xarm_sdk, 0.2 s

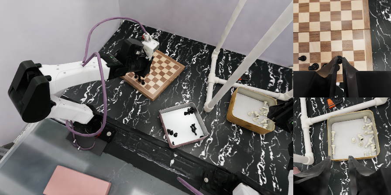R 269 -321 236, 90 -1 -43, -8 -98 -16, 30. L 322 181 134, 78 -27 -57, -33 -94 -1, 8. Camera -120 -10 712, 45 20 -87, 42 -91 1
right.set_servo_cartesian([268.7, -321.0, 236.3, -159.3, -62.9, -23.6])
right.set_gripper_position(274)
left.set_servo_cartesian([321.7, 181.4, 134.0, -179.0, -55.1, -20.3])
left.set_gripper_position(71)

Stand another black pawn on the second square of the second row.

right.set_servo_cartesian([268.7, -320.9, 236.6, -159.1, -62.9, -23.7])
right.set_gripper_position(271)
left.set_servo_cartesian([328.2, 216.3, 129.3, -179.4, -54.5, -18.0])
left.set_gripper_position(12)
